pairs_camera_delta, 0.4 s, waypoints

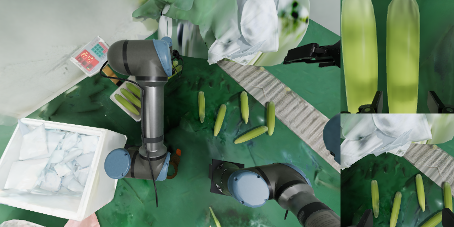R 373 -145 363, 12 -19 97, 99 13 -10, 88. L -8 -350 1093, 8 31 95, 60 75 -29, 61. Camera 1003, -8 -30 -95

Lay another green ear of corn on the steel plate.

R: grip=+1 | L: position x=+4 y=+13 z=+42 rotation rx=+0.1 ry=+0.2 rz=+0.7 grip=-1
